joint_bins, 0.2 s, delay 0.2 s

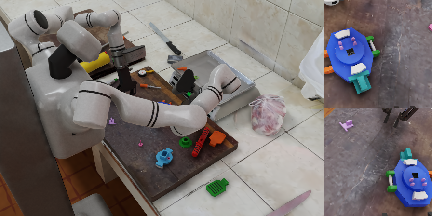R joints 53 89 -99 -51 -90 -92 78, 370 -98 107, -12 57 -81, 88 45 19, 59. L joints -42 -84 110 103 99 89 -155, 269 93 92, -4 -38 -92, -99 -13 10, 19. Camera -221 -833 1010, 42 60 -68, 82 -58 0

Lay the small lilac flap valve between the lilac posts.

123 121 127 118 125 127 119 245 135 128 127 123 121 128 152 77
